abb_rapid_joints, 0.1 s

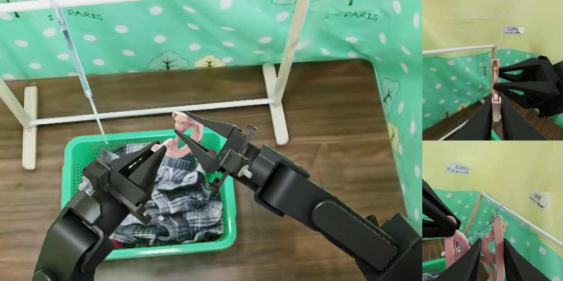R joints -25 18 43 -115 -9 4 19, 413 50 457, 63 76 15, 66 -63 41, 27. L joints 6 -15 -2 126 46 -21 -44, 378 97 458, 70 -72 3, -72 -69 9, 10. Camera 89 59 1156, 39 -5 -92, -14 -99 0
T_ROB_R: MoveAbsJ [-25.0,18.2,43.1,-114.8,-9.3,4.4,19.0], vmax, fine, tool0;
T_ROB_R: g_MoveTo 26.8;
T_ROB_L: MoveAbsJ [5.6,-14.6,-2.0,125.9,45.7,-21.0,-44.4], vmax, fine, tool0;
T_ROB_L: g_MoveTo 9.6;

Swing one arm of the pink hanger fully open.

T_ROB_R: g_MoveTo 0.0;
T_ROB_L: MoveAbsJ [5.2,-14.8,-1.9,126.0,45.7,-21.2,-44.3], vmax, fine, tool0;
T_ROB_L: g_MoveTo 4.5;
